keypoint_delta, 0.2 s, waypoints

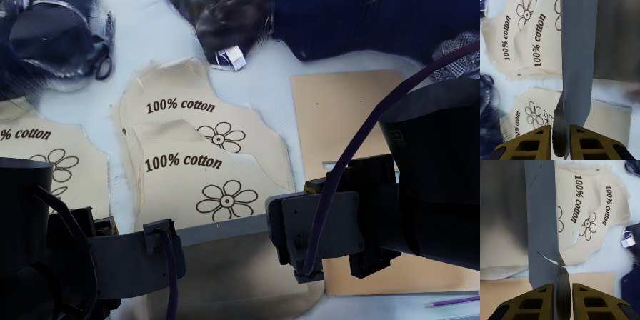R 83 343 144, -47 78 42, -14 -53 83, 9. L -144 358 105, 7 84 54, 19 52 -83, 9. Camera 702, 0 86 51, 100 0 0

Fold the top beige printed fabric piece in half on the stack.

R495500530498498500498502492 L496499527503494509506498501
